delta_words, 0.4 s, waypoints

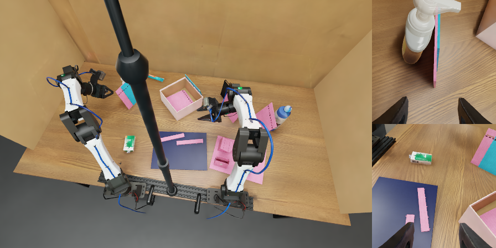R 76 772 455, -89 46 -1, -7 -11 99, 43. L -407 829 628, 53 73 43, 82 -32 -47, 45. Camera 1003, 1 89 46, 100 -1 0

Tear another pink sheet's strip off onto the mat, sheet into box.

R right 0 open 1 L right 14 down 13 away 10 cw 1 open 1
